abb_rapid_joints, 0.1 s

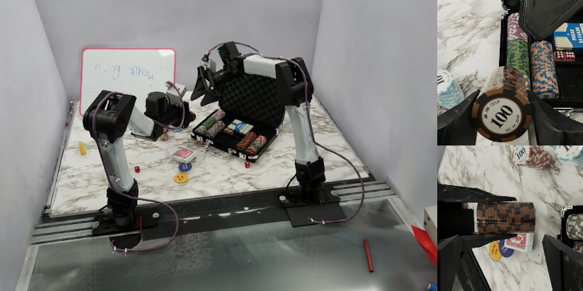R joints 25 116 100 -30 -45 17, 394 17 189, 16 86 -49, 52 -49 -70, 76. L joints -28 89 35 45 13 1, 368 66 138, 73 -66 -17, -67 -75 1, 40. Camera -797 143 928, 77 -13 -63, -17 -99 0
T_ROB_R: MoveAbsJ [25.3,115.5,99.6,-29.8,-45.2,16.8], vmax, fine, tool0;
T_ROB_R: g_MoveTo 75.8;
T_ROB_L: MoveAbsJ [-28.3,89.0,34.8,44.7,13.4,1.5], vmax, fine, tool0;
T_ROB_L: g_MoveTo 39.7;

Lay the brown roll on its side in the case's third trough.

T_ROB_R: MoveAbsJ [25.8,116.2,99.3,-28.7,-46.0,18.7], vmax, fine, tool0;
T_ROB_R: g_MoveTo 75.2;
T_ROB_L: g_MoveTo 0.0;
